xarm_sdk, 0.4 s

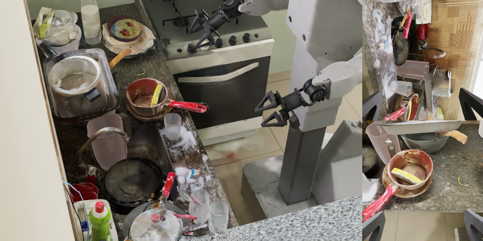R 454 -239 401, 81 0 -59, 0 -100 -1, 89. L 370 249 395, 94 1 -35, 35 -3 94, 89. Base. Head 0 42. Camera 1095 1594 1894, -21 -67 -71, -95 30 0
right.set_servo_cartesian([453.7, -239.0, 401.2, -179.1, -54.1, -0.9])
right.set_gripper_position(845)
left.set_servo_cartesian([369.6, 249.4, 395.0, 110.2, -1.6, 89.7])
left.set_gripper_position(842)
base.move(0.0, 0.0, 0.0)
head.move(0.0, 42.1)

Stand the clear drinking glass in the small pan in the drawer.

right.set_servo_cartesian([453.7, -239.0, 401.1, -179.1, -54.0, -0.9])
right.set_gripper_position(842)
left.set_servo_cartesian([369.6, 249.4, 394.9, 110.2, -1.6, 89.7])
left.set_gripper_position(840)
base.move(17.8, -7.1, 0.0)
